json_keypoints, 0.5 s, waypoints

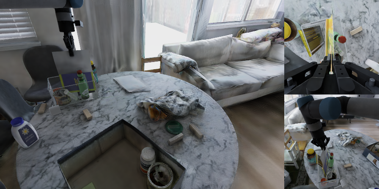R 586 280 271, -18 -19 -97, -66 -70 26, 3. Camera 136 -506 562, 68 47 -57, 57 -82 1
{"arm": {"points": [607.8, 302.5, 387.1, 593.4, 287.8, 268.4, 578.4, 271.9, 274.3]}}

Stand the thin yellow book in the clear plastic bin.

{"arm": {"points": [607.7, 300.9, 384.9, 592.9, 285.5, 266.4, 579.5, 271.4, 271.6]}}
